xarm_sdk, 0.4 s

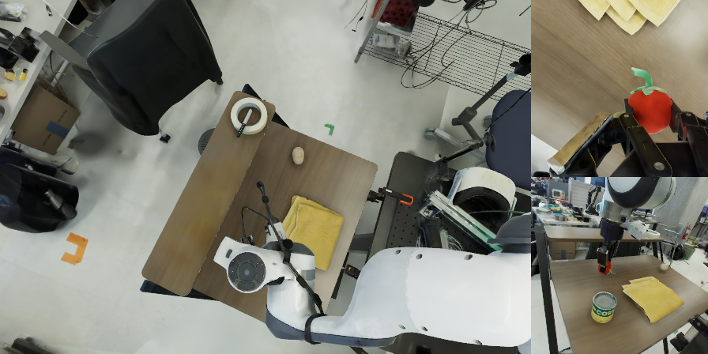R 653 228 72, -1 0 -100, -65 76 1, 39. Camera 643 166 949, 9 -21 -97, -92 -38 0
arm.set_servo_cartesian([652.7, 228.2, 72.3, 179.7, -0.5, -139.2])
arm.set_gripper_position(373)

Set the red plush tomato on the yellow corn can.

arm.set_servo_cartesian([580.2, 261.0, 103.3, 179.9, 0.0, -125.9])
arm.set_gripper_position(0)
